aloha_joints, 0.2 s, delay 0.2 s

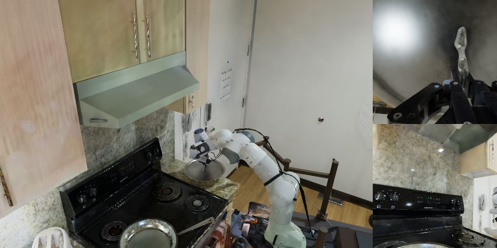R joints -14 53 -31 -82 12 134 59, 561 -498 103, -8 -26 -96, 98 -20 -3, 11. Camera 81 1318 1340, 30 -85 -43, -94 -33 0
[-0.247, 0.917, -0.543, -1.434, 0.204, 2.344, 1.031, 0.12]

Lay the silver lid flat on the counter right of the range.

[-0.300, 1.055, -0.493, -1.341, 0.247, 2.418, 1.034, 0.00]
